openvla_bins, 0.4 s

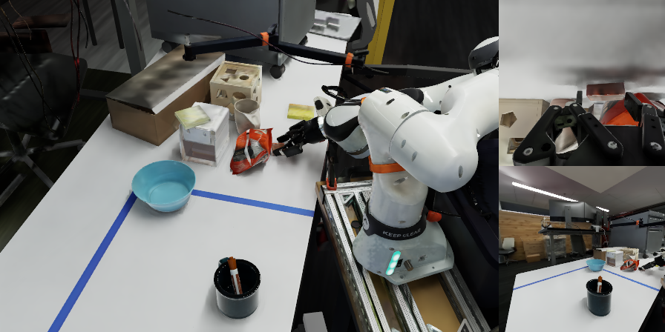R 90 -62 1532, -78 32 53, -23 64 -73, 64. Camera 987, 0 -75 -66

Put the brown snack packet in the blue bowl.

128 127 128 127 129 129 27
